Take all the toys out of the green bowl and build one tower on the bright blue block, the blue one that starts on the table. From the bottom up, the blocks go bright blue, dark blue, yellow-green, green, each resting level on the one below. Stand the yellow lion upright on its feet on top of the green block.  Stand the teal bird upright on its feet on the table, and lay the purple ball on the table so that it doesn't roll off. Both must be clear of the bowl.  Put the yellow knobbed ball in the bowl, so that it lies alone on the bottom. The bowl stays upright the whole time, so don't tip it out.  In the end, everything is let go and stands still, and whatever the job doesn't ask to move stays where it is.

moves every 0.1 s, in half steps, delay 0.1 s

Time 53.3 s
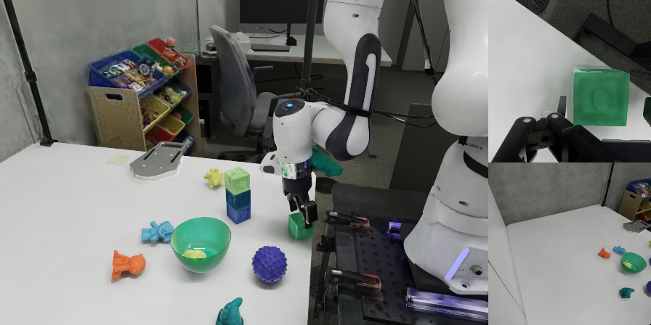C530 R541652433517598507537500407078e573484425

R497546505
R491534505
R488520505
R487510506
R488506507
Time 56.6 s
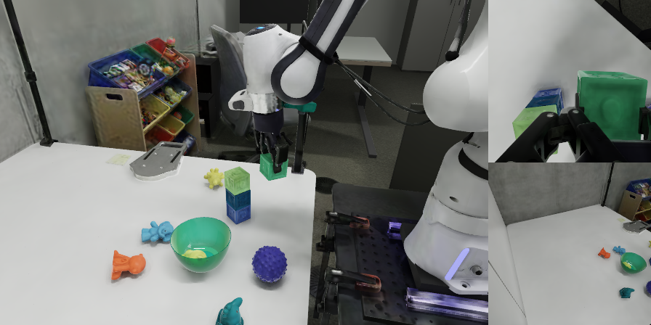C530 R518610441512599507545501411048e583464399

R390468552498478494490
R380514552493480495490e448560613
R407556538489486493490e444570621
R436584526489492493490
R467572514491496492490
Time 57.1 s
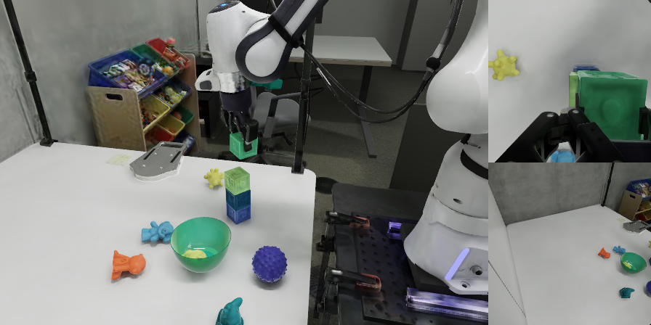C530 R499603450511599513556505417048e579467403

R486546509494500492490
R496518508495500494490
R502500506498500494490
R507494505501500494490
R510494502499500493490
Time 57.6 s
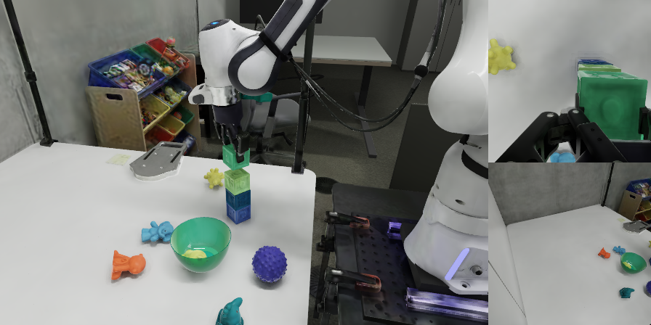C530 R495611451511599509557501418048e575473413

R508496501501500494490
R506498501
R504500499
hold
hold
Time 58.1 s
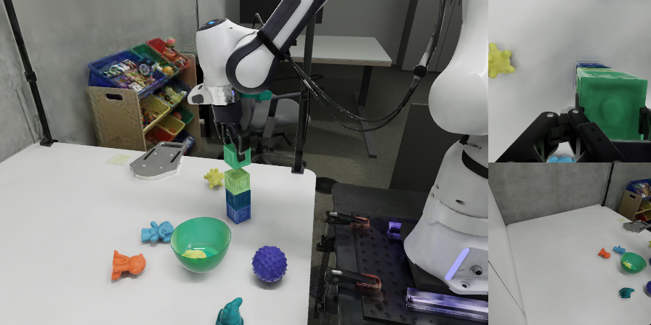C530 R496611452514599510557500418048e574474413

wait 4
R499516498498498501490
R497534497495498504490
R497544497495498504490
R495550497497496505490
R490540498497496505490
R489528499499498506490
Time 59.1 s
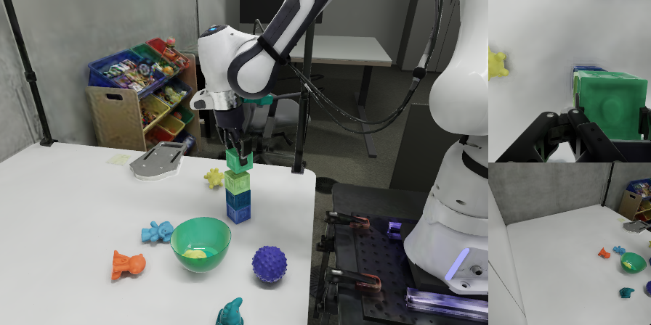C530 R497615451515598508557498418048e574475414

R484518500
R484510503501500507490
R484510503501500507490
R484510503501500507490
R488510502
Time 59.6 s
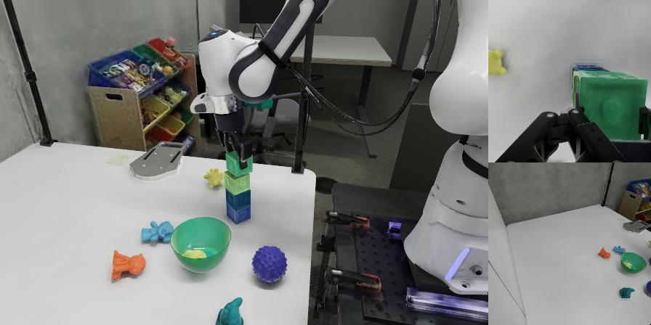C530 R497616451514599508558498419048e573476415

R493508501
R497506500
hold
hold
hold
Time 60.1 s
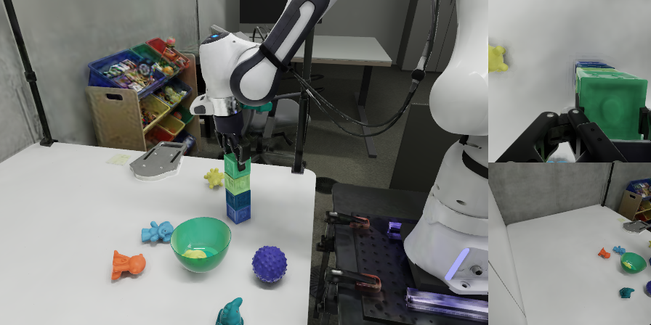C530 R495618451512599508558500419048e573477416

hold
R500498500500500500523
R500498500500500500523
R500498500500500500523
R500498500499500498514
R502498499499500498505
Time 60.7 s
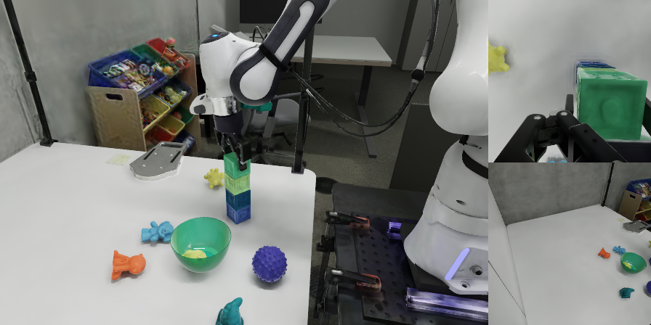C530 R495618452512599508558500419068e573477416

hold
R498472494
R494446492
R489420478500494500500
R489402462502486499500
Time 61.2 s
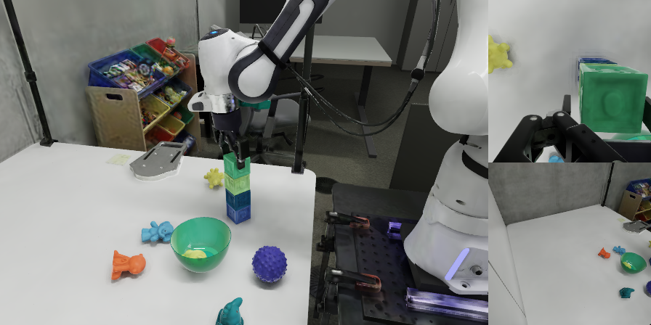C530 R493615451510599508558500418070e573476416

R486436421504462502500
R487478384507444505500
R490520356506432508500
R486542348509424511500
R483548351507422512500
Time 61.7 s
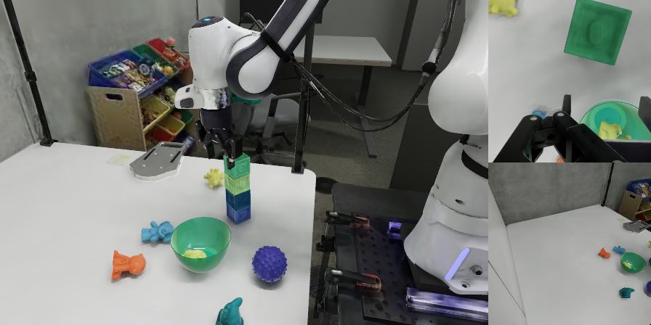C530 R485609434502599512577506437070e574471409

R479546354509422514500
R473548357509422514500e456506472
R468552358507422515500e444516476
R471572379505436512500
R471588402503448510500
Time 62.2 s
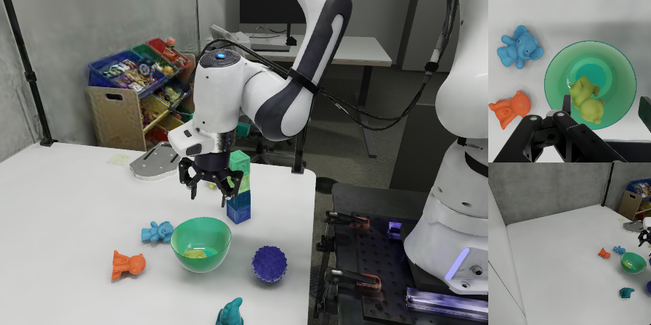C530 R478618406486598515597516483070e566473405

R477596444499468506500
R477596475498484504500
R479570494497494503500
R482542500
R486518499
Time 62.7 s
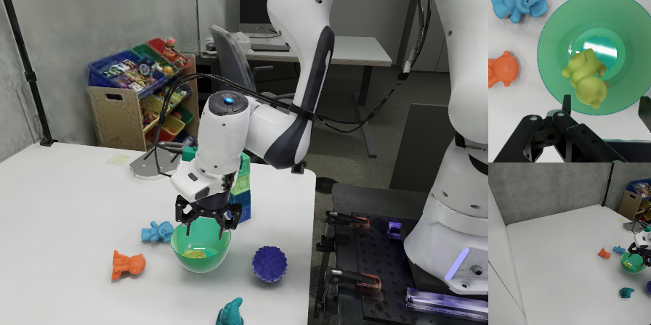C530 R476633397481597513598519501070e555482408

R489504499
R492498499
R495498497
hold
hold
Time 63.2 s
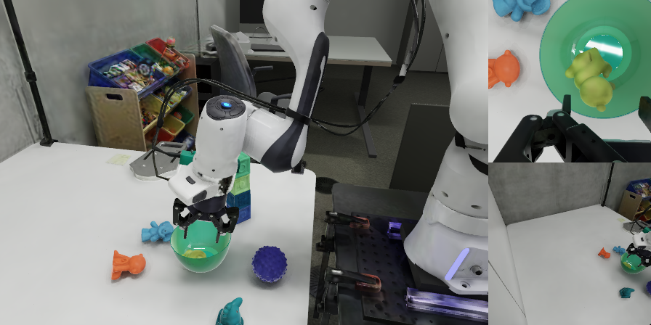C530 R475635396480597512598520501070e553484409

hold
R501496504
R501496504
R503496503
R501496502
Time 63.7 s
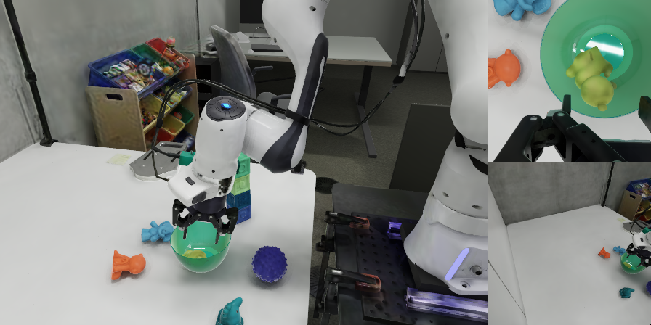C530 R474635396480597512598520501070e553484408

R501496502
R501496502
R501496502
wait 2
R504500499
R504500499
R504500499
R500524500497502497489
R496546501495504494489
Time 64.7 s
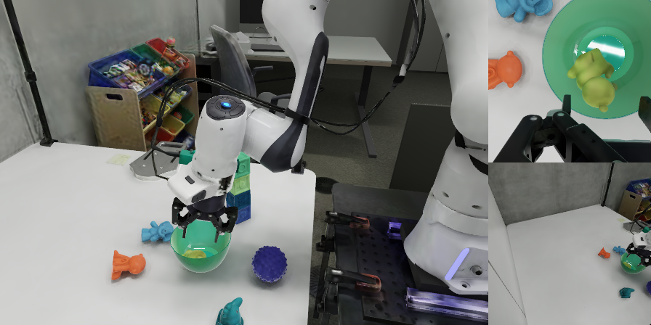C530 R474634397480597512598520501069e553484408

R493566504494506492490
R487582503494506492500
R480586504495504494500
R476582502
R477564501
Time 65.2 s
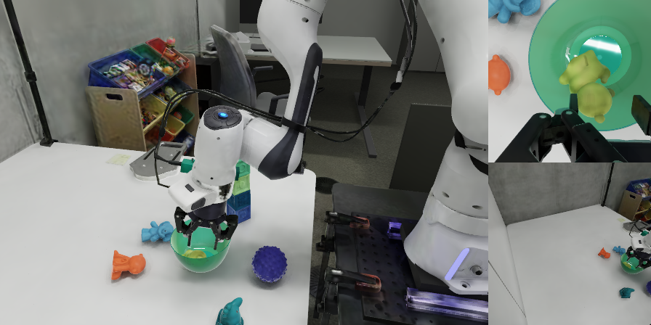C530 R475642398483598510598518499058e550489411

R480546498
R484530500
R486522501
R488520502
R490520500
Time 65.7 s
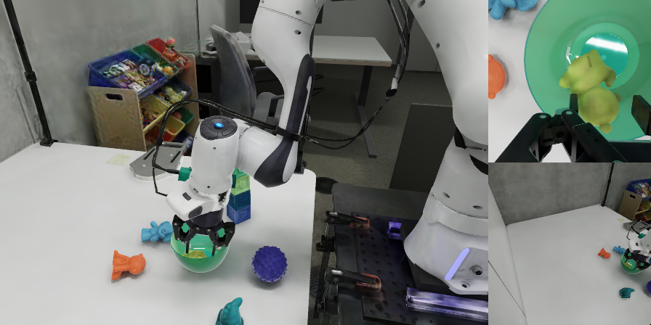C530 R473646397483598509599517499058e547493413

R493520501
R496516501
R497510503
hold
hold
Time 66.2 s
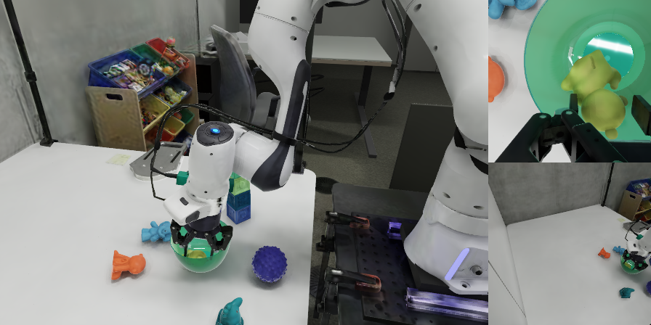C530 R472649397484598510599517498058e545496413

R501496502
R503496500
R503496500
R503496500
R503496500
R503496500
R503496500
R503496500
R503496500501500502460
R503494500501500502460
R503494500500500500460
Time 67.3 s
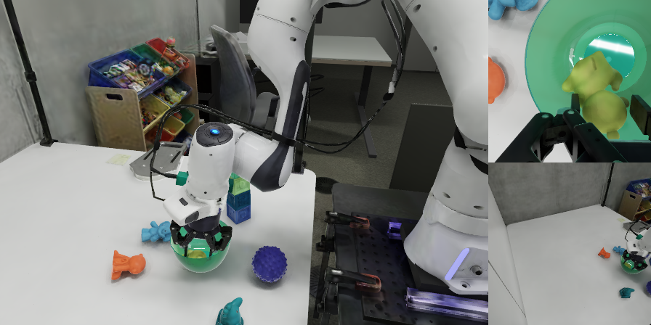C530 R472649398483598510599517498050e545496414

R503496500500500500470
R504496499500500500477
R504496499500500500477
R504496499500500500477
hold
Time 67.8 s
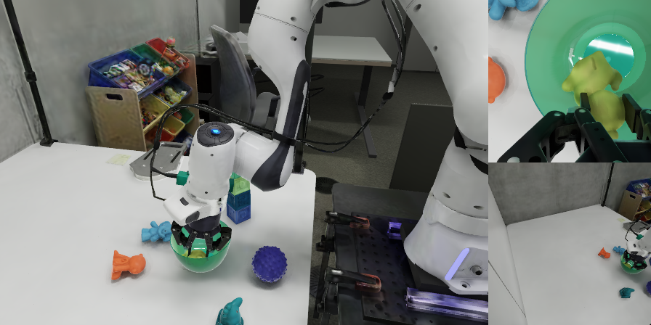C530 R472649398483598510599517498038e545496413

hold
hold
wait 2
R499472498
R499442498
R504398507495504497490
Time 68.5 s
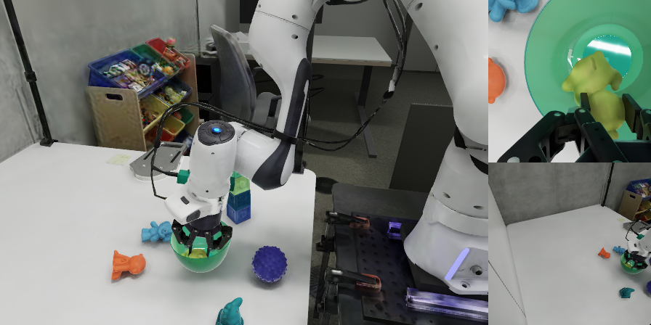C530 R472648398483598511598517498038e546495413

R510366518491506495490
R524346545483516488490
R540340568476522483490
R549340579471526480490
R552344579467528478490
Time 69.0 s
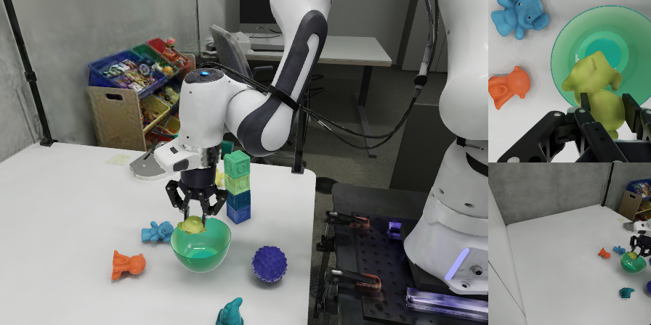C530 R472623403489599502598511483038e562480413

R547346576464528481490
R537344570462530482490
R529346577459532482490e572472490
R521344586455536483490e552486501
R519368598448542481490
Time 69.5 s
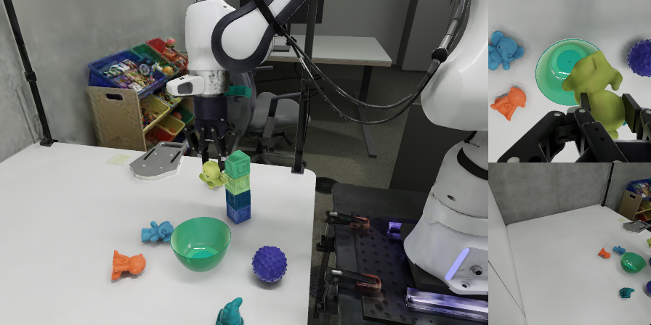C530 R483597418503598481590489459038e582471413

R519392608442548480490
R520436616438552481490
R517472621432558481490
R513502619431560482490
R507520616431560482490
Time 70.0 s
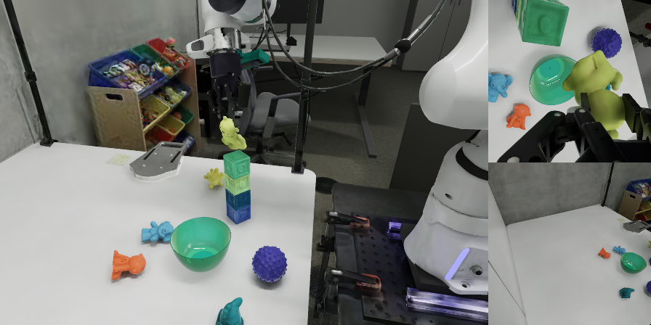C530 R494583439508588452567460438038e586475420

R494540588441546489490
R484552562454532494490
R473538533469518500490
R468518521478510505490e484564544
R474510522481508508490e492554538
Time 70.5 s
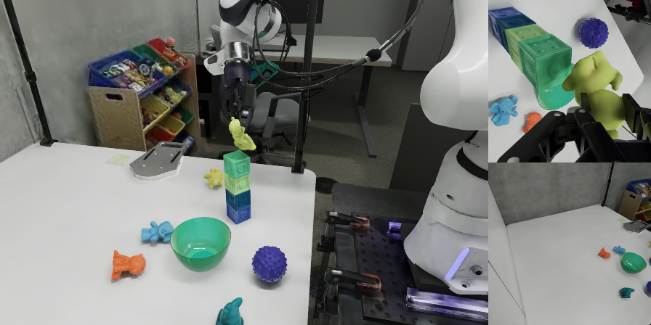C530 R497590450504574433547440435038e585489434

R481504524482506510490
R485502523484506508490
R500500500500500500490
R500500500
hold
